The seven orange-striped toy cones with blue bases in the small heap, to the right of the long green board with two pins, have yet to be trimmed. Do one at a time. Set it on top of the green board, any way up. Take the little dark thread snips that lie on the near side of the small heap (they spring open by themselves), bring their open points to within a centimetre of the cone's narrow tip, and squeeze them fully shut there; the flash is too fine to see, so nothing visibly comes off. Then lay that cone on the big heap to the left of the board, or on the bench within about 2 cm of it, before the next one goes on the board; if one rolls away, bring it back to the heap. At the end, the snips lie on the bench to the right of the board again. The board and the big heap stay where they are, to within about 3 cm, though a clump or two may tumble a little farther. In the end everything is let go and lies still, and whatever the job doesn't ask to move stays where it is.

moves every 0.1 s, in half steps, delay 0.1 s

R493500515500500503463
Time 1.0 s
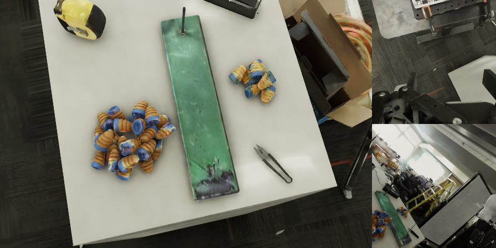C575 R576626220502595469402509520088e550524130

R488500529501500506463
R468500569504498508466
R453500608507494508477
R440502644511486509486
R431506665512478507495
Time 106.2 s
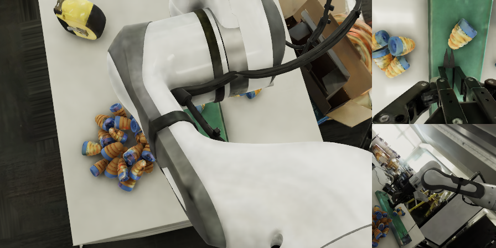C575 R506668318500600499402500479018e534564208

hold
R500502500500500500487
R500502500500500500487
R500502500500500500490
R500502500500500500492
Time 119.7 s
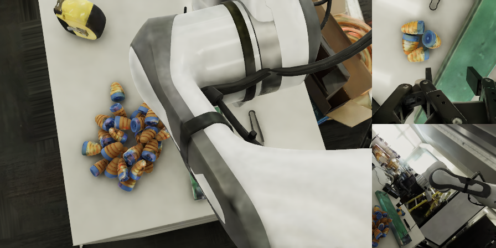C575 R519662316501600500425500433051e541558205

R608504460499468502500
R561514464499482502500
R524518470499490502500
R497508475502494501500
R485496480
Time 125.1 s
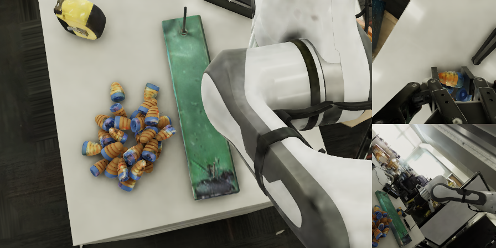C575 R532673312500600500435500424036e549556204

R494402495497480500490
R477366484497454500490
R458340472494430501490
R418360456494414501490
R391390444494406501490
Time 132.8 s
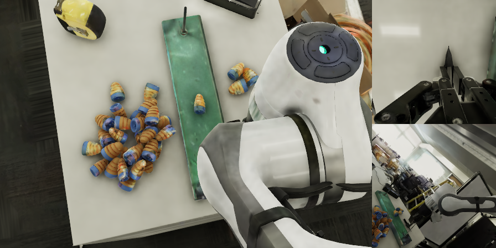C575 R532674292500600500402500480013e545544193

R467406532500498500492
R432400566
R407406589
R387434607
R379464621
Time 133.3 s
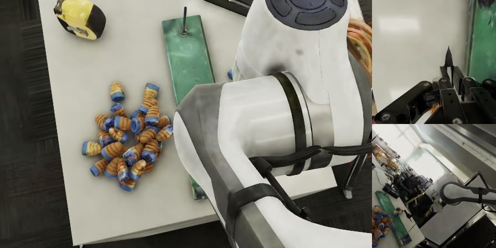C575 R523662301500600500402500479013e543546194

R391496623
R406512619
R440524593
R468526569
R495524542
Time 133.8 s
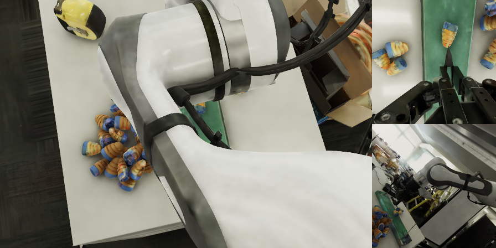C575 R502663318498600499402498478013e535561206

R508520522
R514510508
R514502501
R514494501
R516492500
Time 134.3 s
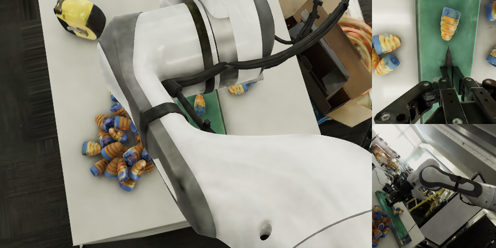C575 R501669320498600498402498479013e533568210

R516492500
R516492500
R516492500
R516492500
R511492499
R508492496
R504492495
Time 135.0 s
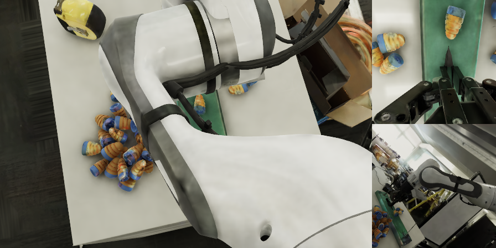C575 R503669321500600499402500479013e534567210

R501492493
R498492493
R497492495
R497492498
R497494500
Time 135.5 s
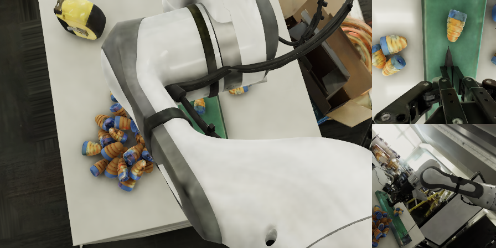C575 R503668320500600500402500479013e534566209

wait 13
R501504498
R501504496
R499506494
R499506492
R499508492
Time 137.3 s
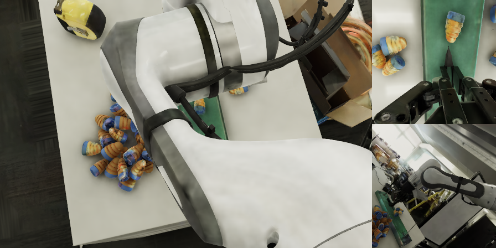C575 R503668319500600499402500479013e534565209

R499508494
R498504496
hold
hold
hold
R498502499502500501514
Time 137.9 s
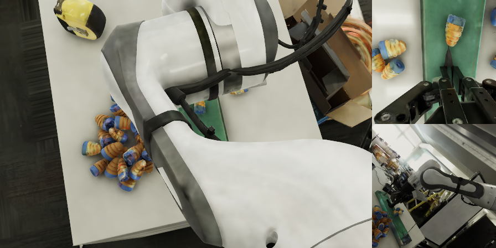C575 R503669318500600499402500479013e534565209

R500502497502500501505
R500502497500500500505
R499502494
R502502494
R502502494
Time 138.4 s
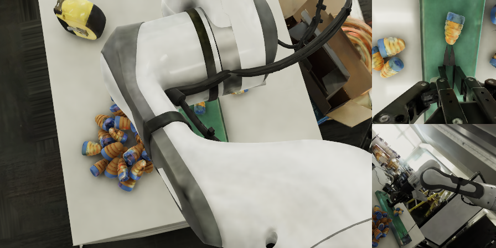C575 R503669319500600500402500479018e534565209

R502502494
R501502496
hold
hold
hold
R501502498499500502487
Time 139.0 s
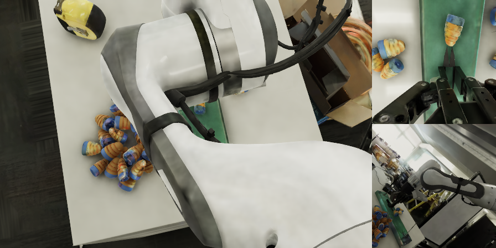C575 R503669319500600500402500479018e534565209

R501502498499500502487
R501502498499500502490
R501502498499500502492
R501502498499500502492
R501502498499500502492
R501486498
R501468498
R523434477
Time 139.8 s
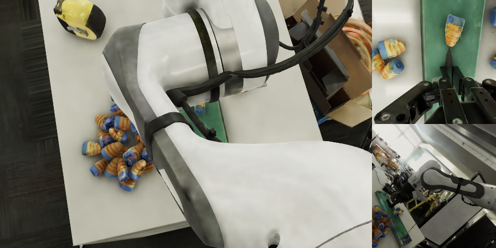C575 R503669318500600500402500480013e535563207

R542402457
R579400420
R606412388
R624454366
R627490358
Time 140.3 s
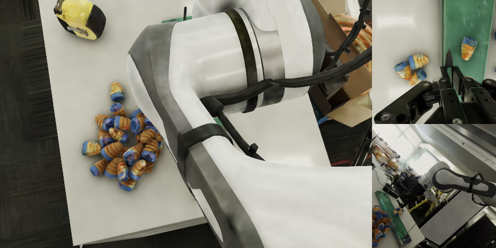C575 R515659310500600498402500481013e540553201

R600540380
R572572409504496501490
R535570449507496501490
R509558482507494501490
R497530508507494501490
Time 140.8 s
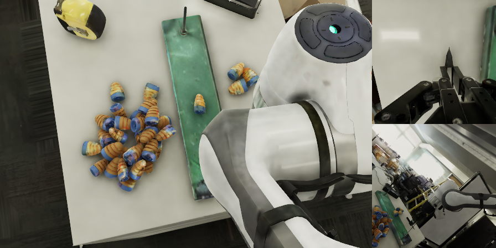C575 R532670289500600496402499482013e546542191

R494514523507494501490
R495504532507494501490
R496502535507494501490
R497502533506496499490
R497504533506496499490
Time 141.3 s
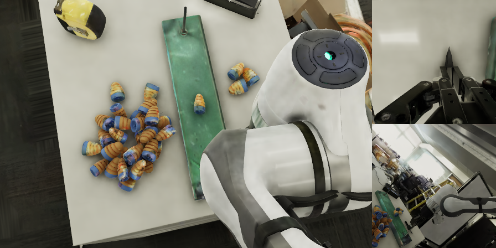C575 R532674287499600497402499481013e546543191

R497504533506496499490
R497504533506496499490
R497502533506496499490
R497502533506496499490
R497504533506496499490
R498502532506496499490
R497502526
R498502519
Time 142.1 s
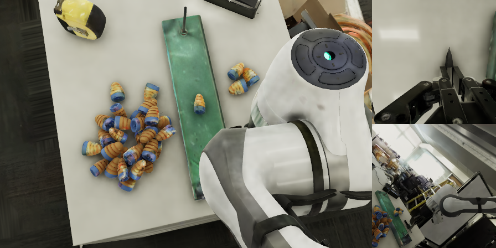C575 R532674289499600499402499481013e546543191

R499502514
R500502510
R499502507
R499502504
hold
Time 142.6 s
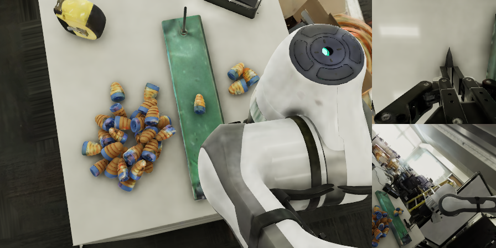C575 R532674291499600500402499480013e546544192

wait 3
R501498498
R501494498
R501492498498500499527
R501492498498500499527
R500478497498500499525
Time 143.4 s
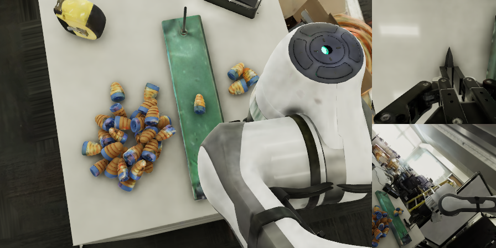C575 R531674292499600500402499480023e546544193

R501462498498500499516
R479430507498506499507
R458402515497512500500
R415398527496522499509
R379406537496532499509
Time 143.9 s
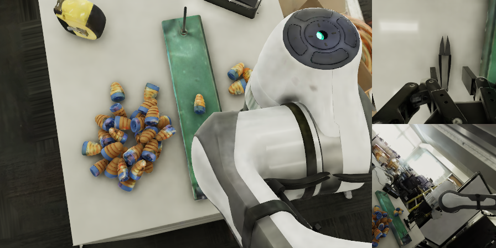C575 R529669295500600501402500481041e544544193

R369432537497534500506
R375460539497532500500
R416492528494524501500
R454510522494516501500
R487518513493512499500
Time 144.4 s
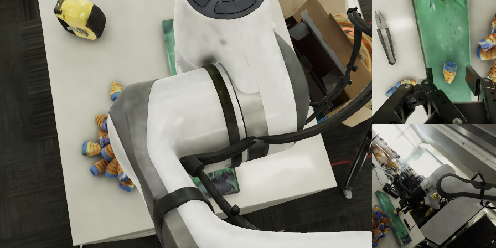C575 R506661302499600502400499495049e537547195

R502518507496510499500
R504514501496508499500
R502510497498508499500
R500504497498506499500
R501500498500506500500
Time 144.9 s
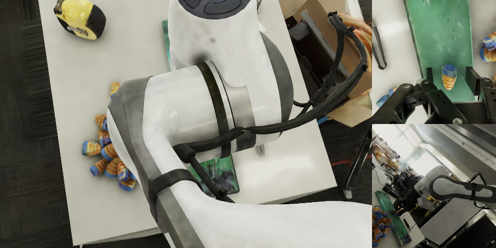C575 R506668303499600499400499497049e536551199

R500494500500506500500
R502490501501506498500
R502490501501506498500
R500490500501506498500
R500490500501506498500
R500490500501506498500
R502490501
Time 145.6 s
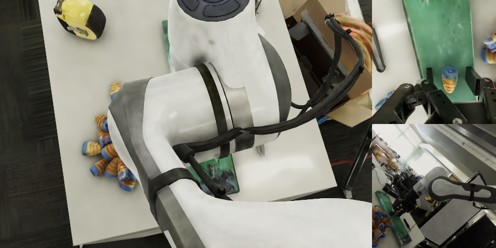C575 R505669303499600499400499498049e536552200

R502490501
R503492500
R503492500
R502494497
R502494497
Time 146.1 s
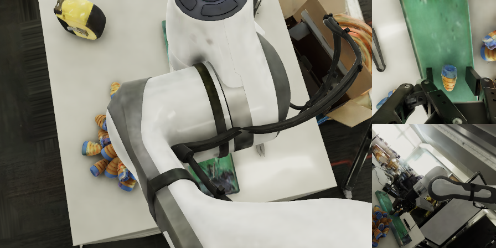C575 R505669304500600499400500500049e536552199

R501494496
R501496496
R501496496
R501496496
R502498494
R502498494
R502500494
R502500494
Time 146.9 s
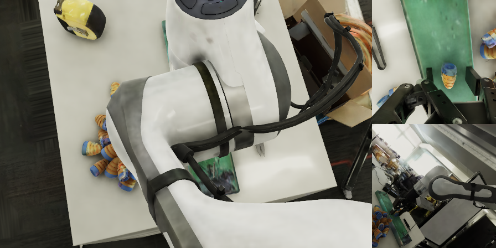C575 R505668304500600500400500499049e536552199

R502502494
R502502494
R502500494
R501500496
hold
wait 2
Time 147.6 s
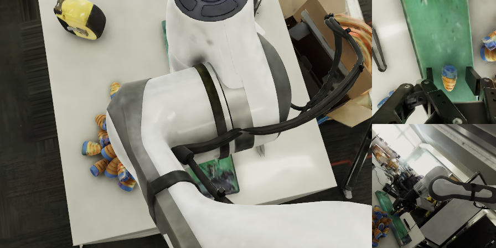C575 R506668303500600500400500499049e536551199

hold
R500502500499500502460
R499502502499500502460
R499502502499500502460
R499502502499500502469
R499486502499500502479
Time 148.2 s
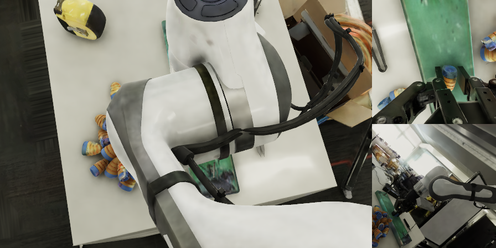C575 R506668303500600499400500499022e536551199

R499472502500500500487
R485434490502504501487
R471400479506506502487
R432392447513516500490
R400400414519526502490
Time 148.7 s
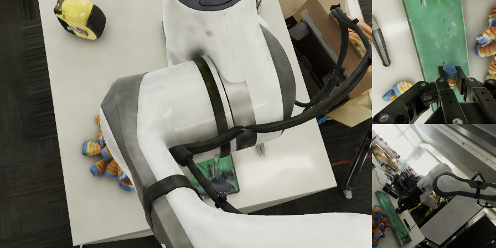C575 R504660303500600501400500501019e535548195

R376430382521532499490
R368458370527534498490
R372486368529534495490
R377502372531536496490
R383526380531536496490
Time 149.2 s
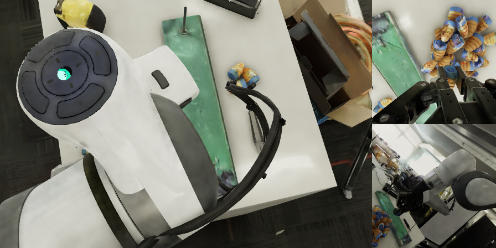C575 R479649280506599514402502522019e529536178

R386544390530534498490
R414570419524526499490
R435592446517518501490
R464586481510512503490
R479576507506506505490
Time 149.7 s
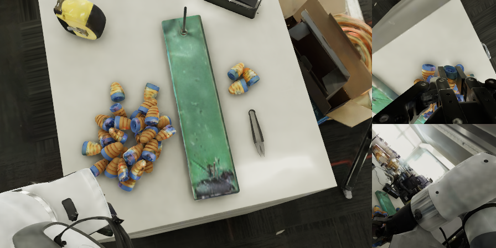C575 R464659263513596525407503536019e524534172

R490562525505504507490
R494554533505502507490
R492542532505500507490
R488536529505500504490
R481528524505500504490
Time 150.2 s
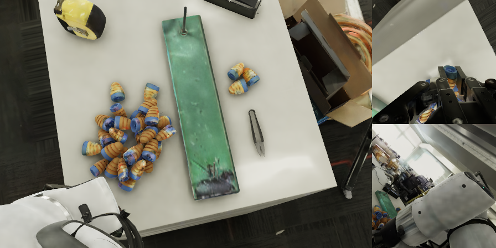C575 R466669264513596525408503538019e521538176

R478522521503500505490
R474516520503500505490
R474514520503498505490
R475512521503498505490
R475510521505498507490
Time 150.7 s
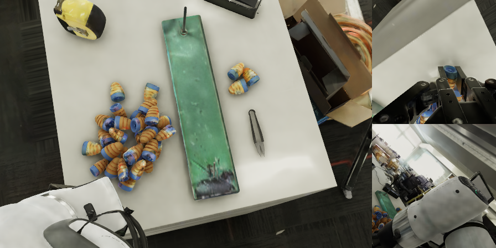C575 R467672264513596525408503539019e520539178

R475508521506500505490
R477508520505500504490
R477508520505500504490
R479508517
R484508513
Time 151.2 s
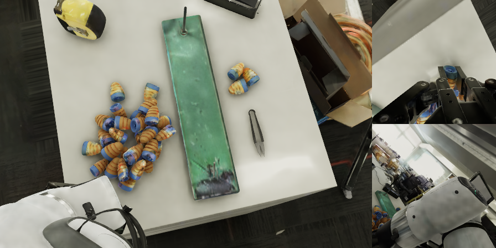C575 R465672265512596526408501538019e519539178

R491504508
R495502503
hold
hold
hold
